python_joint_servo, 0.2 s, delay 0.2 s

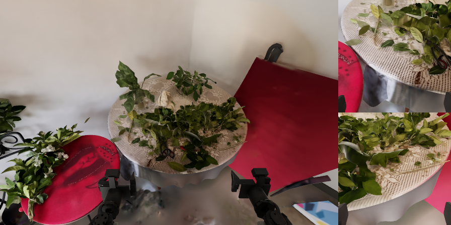R joints 31 -4 -4 126 -5 -26 0, 447 -258 246, 94 -2 -34, -2 -100 1, 89. L joints -30 4 3 -126 4 27 1, 450 246 239, 93 -1 -37, -1 -100 0, 89. Torso joints -123. Base. Head 0 42. Camera 156 61 858, 74 -2 -67, -2 -100 1
right.servo_j([0.539, -0.065, -0.066, 2.205, -0.079, -0.448, -0.006])
right.gripper.move(0.089)
left.servo_j([-0.528, 0.066, 0.049, -2.198, 0.072, 0.475, 0.011])
left.gripper.move(0.089)
torso.move(-0.123)
base.move(0.000, 0.000, 0.000)
head.move(0.000, 0.735)

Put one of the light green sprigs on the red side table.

base.move(0.019, -0.005, -0.026)
